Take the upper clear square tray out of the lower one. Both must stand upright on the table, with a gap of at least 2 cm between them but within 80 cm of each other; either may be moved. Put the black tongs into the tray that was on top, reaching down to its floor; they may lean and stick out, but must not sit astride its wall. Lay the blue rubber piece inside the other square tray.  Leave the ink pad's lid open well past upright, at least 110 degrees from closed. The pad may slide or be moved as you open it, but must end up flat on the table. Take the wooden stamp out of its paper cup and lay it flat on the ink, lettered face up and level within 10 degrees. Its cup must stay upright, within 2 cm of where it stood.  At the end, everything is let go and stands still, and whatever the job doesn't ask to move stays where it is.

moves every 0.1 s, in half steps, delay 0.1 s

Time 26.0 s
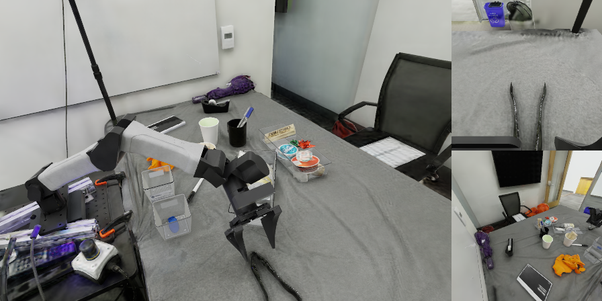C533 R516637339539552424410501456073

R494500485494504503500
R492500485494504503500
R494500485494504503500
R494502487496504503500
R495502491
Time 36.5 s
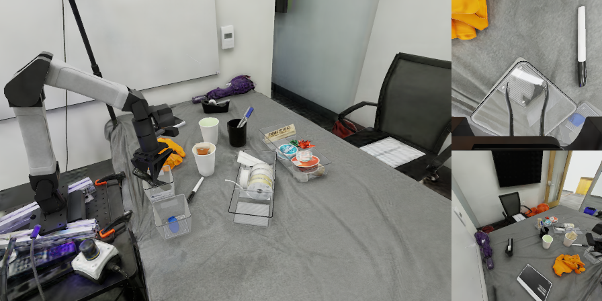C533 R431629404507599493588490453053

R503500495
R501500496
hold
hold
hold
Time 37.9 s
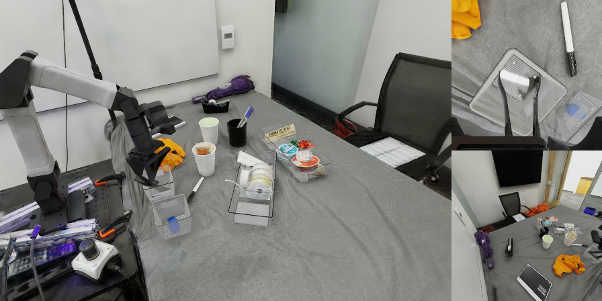C533 R430624400514599499583488446056

R483518506514500512460
R489516510510496511472
R491514507507496509487
R493508507507498505487
R493508507505498505487
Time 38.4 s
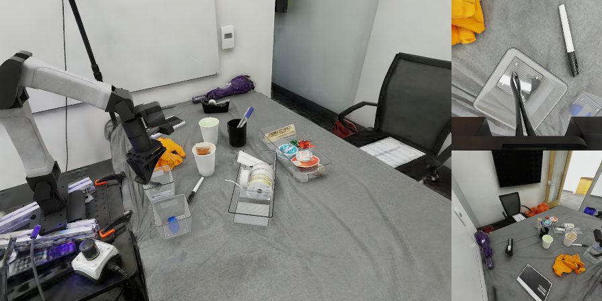C533 R429625400513599505582492444028

R493508507505498505490
R493508507505498505490
R493508507505498505490
R495506507505498505490
R495506505505498503490
R495506505
R495504505
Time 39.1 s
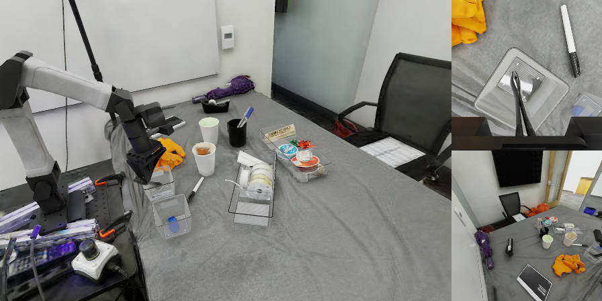C533 R429625400512599506583494444027

hold
hold
R504496497
R503496495
R503496495
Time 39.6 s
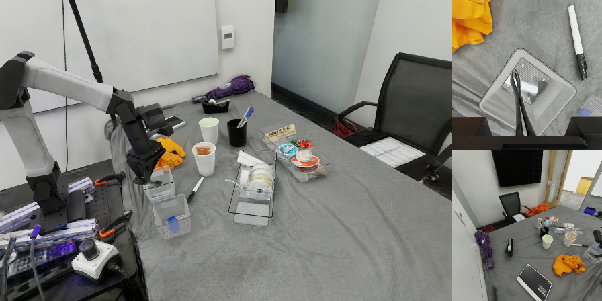C533 R428626401510599509583497444027

R514488500497500494490
R525480503499500492490
R527478504490496499490
R529476508479490509490
R533478508468486514490
R536480509464482515490
R535484507462482515490
R533490502462482515490
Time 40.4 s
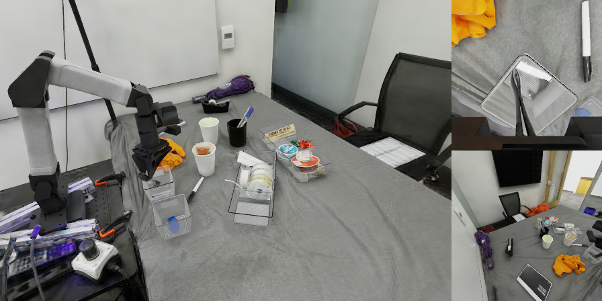C533 R430624404496600495587501451027

R517502494469486510490
R504514485479490507490
R504512487486494502490
R503510490490496501490
R503508494492498499490
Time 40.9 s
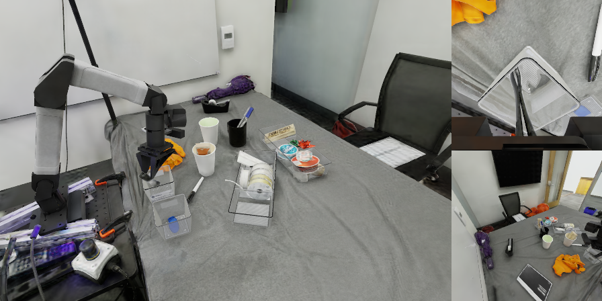C533 R431624403488597481590503457027

R503506494492498499490
R503506494492498499490
R503506494492498499490
R503506495494498499490
R503506495
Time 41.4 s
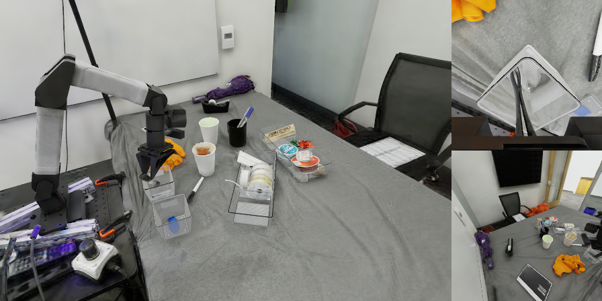C533 R431625403487597480590503457027

R503506495
R503504495
R504504497
R504504497
R504504497
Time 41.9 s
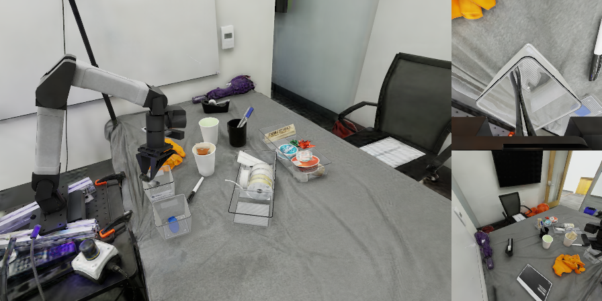C533 R431625403487597479591503458027

R504504499
R504502499
R504502499
R504500501
R504500501
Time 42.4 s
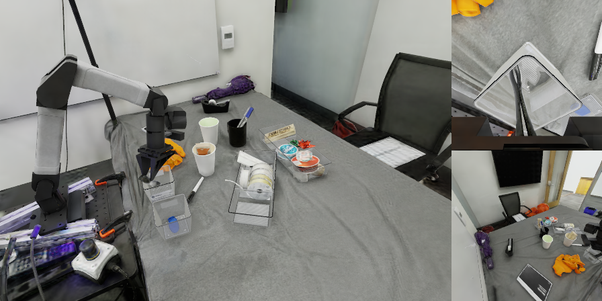C533 R431625402487597477591502458026

R504500501500502498531
R504500501500502498531
R500498502500502500523
R498492502
R498492502
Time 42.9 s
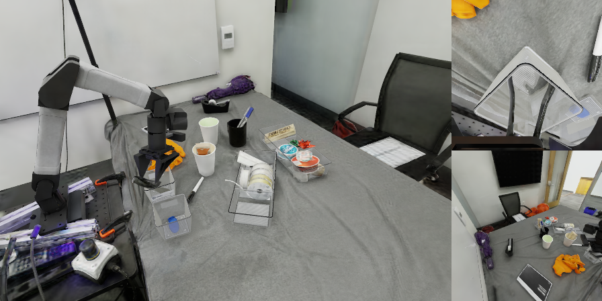C533 R432626402488596477591501458058

R501492504
R501494504
R503494504
R503494504
R503494504
R503494504
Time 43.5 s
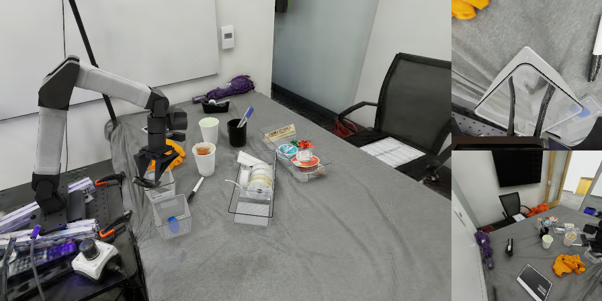C533 R432626402488596477590501457057

R503494504
R500496502
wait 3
R509492505503500495500
R517488510505500493500
R518468516505500493500
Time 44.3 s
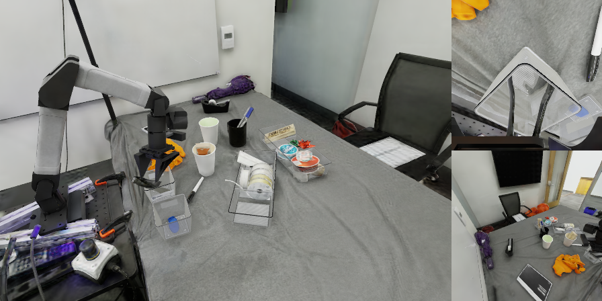C533 R432626403489597477590501457057

R515450518503500495500
R511432523
R514422526503500495500
R512416543512494482500
R508416557518488471500
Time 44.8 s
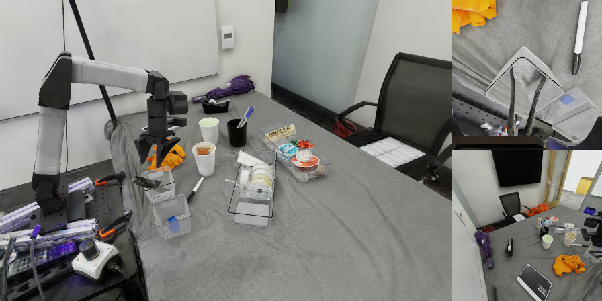C533 R435613407491597478591499458057

R495434594522472471500
R488450621525460472500
R474488639521450479500
R467518644518444483500
R465542644511438488500
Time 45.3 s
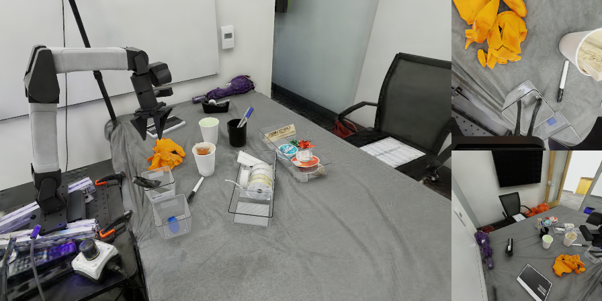C533 R433603430514599493597485481057

R463560640505436491500
R474550649506436487495
R481546654508434483495
R483540656509434479500
R483528660511432474500
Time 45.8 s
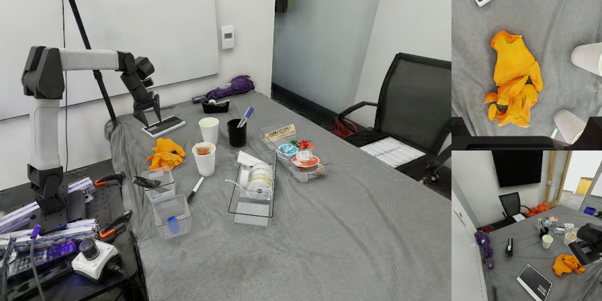C533 R427609464526595516594471520050

R483528656510434472500
R485534653508434471500
R484540652506434469500
R484540652506434469500
R484542650508436467500
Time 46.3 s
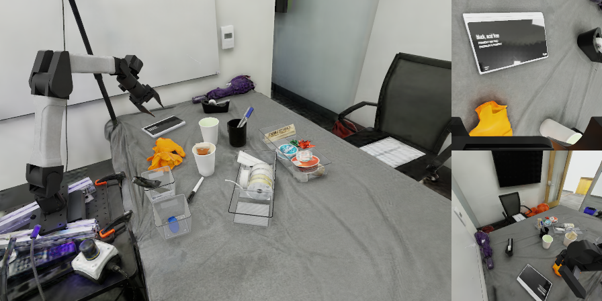C533 R422612499531584544570448549051

R482542648508438467500
R482554634506442469495
R481564626506444471495
R483580599503454477500
R486594579499462480500
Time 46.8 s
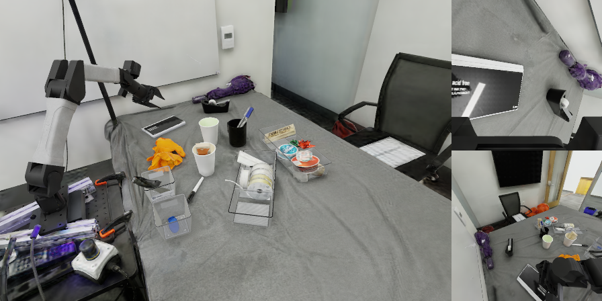C533 R418617528528570565537429560045

R489610538492474489500
R491620507487484494500
R493596491486490498500
R494580485486494500500
R496568484486494500500
